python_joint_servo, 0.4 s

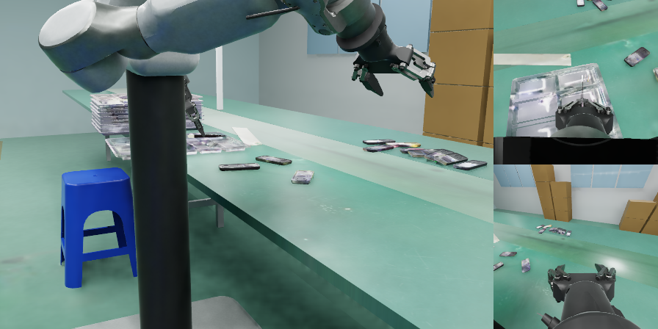R joints 83 -73 -85 116 5 -28 -78, 297 -463 240, 77 29 -57, 37 -93 2, 89. L joints 118 29 -6 -114 -95 -20 -14, 248 413 53, 41 -11 -91, -26 -96 0, 7. Camera -288 -1091 300, 41 89 -22, 91 -42 0
right.servo_j([1.448, -1.281, -1.478, 2.022, 0.081, -0.495, -1.361])
right.gripper.move(0.089)
left.servo_j([2.065, 0.509, -0.111, -1.997, -1.662, -0.350, -0.245])
left.gripper.move(0.007)

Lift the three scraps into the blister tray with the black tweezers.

left.servo_j([2.139, 0.604, -0.241, -1.907, -1.577, -0.314, -0.140])
left.gripper.move(0.006)
